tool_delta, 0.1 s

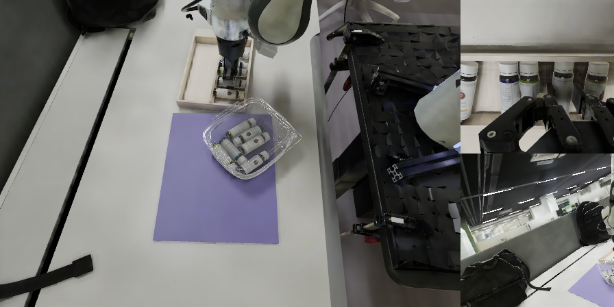R 2 547 500, 0 100 1, -13 1 -99, 29. Camera 566, 0 89 45, 100 0 0

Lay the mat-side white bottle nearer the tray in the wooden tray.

R500501500499501500499
